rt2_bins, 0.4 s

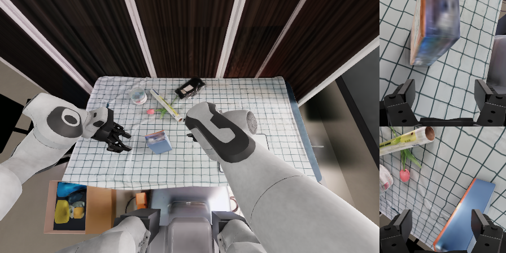R 461 -7 221, 26 58 -77, -82 -28 -50, 60. L 380 255 226, -7 -52 -85, -91 -31 26, 60. Camera 186 -22 865, 40 1 -92, 3 -100 0

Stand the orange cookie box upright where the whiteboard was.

1 128 128 128 128 128 128 76 128 128 128 128 128 128 74
